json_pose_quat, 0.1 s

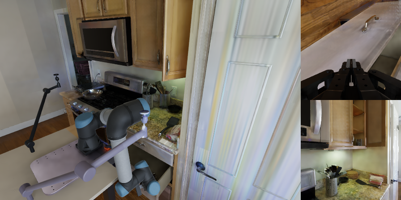R 171 -339 -201, 35 69 -64, 22 60 77, 1. Camera -402 -888 790, 71 57 -40, 63 -78 0
{"arm": {"position": [0.171, -0.339, -0.201], "rotation": [0.118, 0.177, 0.887, 0.410], "gripper": 0.001}}

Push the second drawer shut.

{"arm": {"position": [0.176, -0.320, -0.227], "rotation": [0.195, 0.187, 0.839, 0.473], "gripper": 0.000}}
